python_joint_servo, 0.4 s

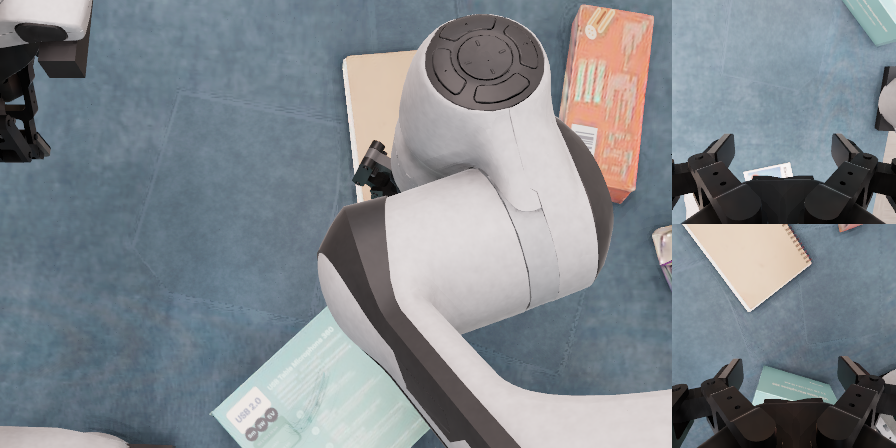R joints 18 -40 16 -167 13 128 3, 262 -90 219, 1 0 -100, -44 -90 -1, 85. L joints 1 -41 0 -153 -1 112 44, 328 246 318, -1 -1 -100, -100 -2 1, 85. Camera 14 -13 1020, 29 1 -96, 3 -100 0
right.servo_j([0.307, -0.704, 0.276, -2.919, 0.221, 2.236, 0.047])
right.gripper.move(0.085)
left.servo_j([0.011, -0.712, -0.001, -2.671, -0.020, 1.946, 0.770])
left.gripper.move(0.085)

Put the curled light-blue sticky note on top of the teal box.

right.servo_j([0.280, -0.671, 0.281, -2.894, 0.214, 2.232, 0.026])
